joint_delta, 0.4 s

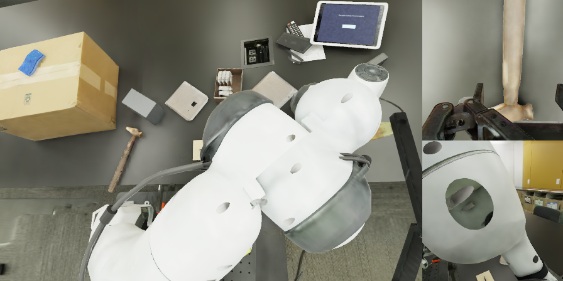R joints -49 53 1 -97 -17 145 -51, 404 -481 82, -16 -3 -99, -28 96 1, 83. Camera 147 -203 954, 28 20 -94, 3 -98 -20

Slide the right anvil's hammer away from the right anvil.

R533452507482502463544506
